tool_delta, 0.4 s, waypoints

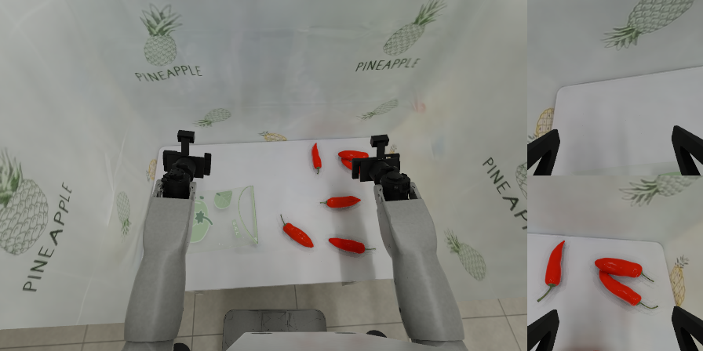R 343 715 441, 7 61 79, 99 -15 3, 89. L -228 696 445, -8 58 81, 99 15 -1, 89. Base. Camera 964, 0 88 47, 100 0 0

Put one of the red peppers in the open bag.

L500500500500500500501 B512516494
